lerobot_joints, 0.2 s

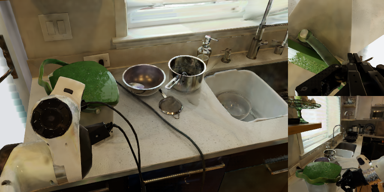R joints -18 -53 62 -155 50 163 -17, 431 269 224, 75 7 -66, -28 94 -21, 1. Camera -165 145 770, 75 -14 -64, -17 -98 1
{"j1.pos": -18.5, "j2.pos": -53.2, "j3.pos": 62.1, "j4.pos": -154.6, "j5.pos": 50.4, "j6.pos": 162.6, "j7.pos": -16.6, "grip.pos": 1}

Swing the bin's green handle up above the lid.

{"j1.pos": -19.0, "j2.pos": -54.7, "j3.pos": 55.3, "j4.pos": -152.4, "j5.pos": 47.1, "j6.pos": 157.6, "j7.pos": -19.8, "grip.pos": 1}
